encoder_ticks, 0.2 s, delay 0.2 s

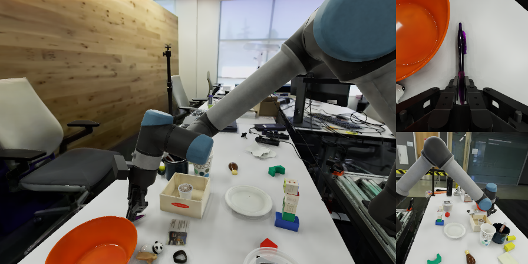R joints -181 -47 89 -146 -76 -43, 740 177 31, 24 23 -94, 69 -72 0, 8. Camera 445 553 437, 24 -91 -34, -97 -26 1
-14,1512,3063,386,1181,1553,8

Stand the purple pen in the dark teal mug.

-24,1436,2984,574,1155,1537,0
